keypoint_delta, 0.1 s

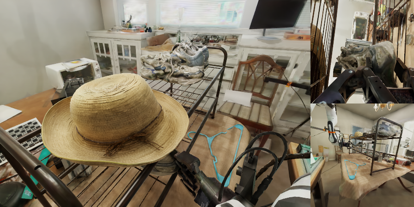R 46 357 284, -53 11 84, 16 99 -2, 38. Camera 550, -1 52 86, 100 2 0

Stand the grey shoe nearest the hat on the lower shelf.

R496508503495494499500525492
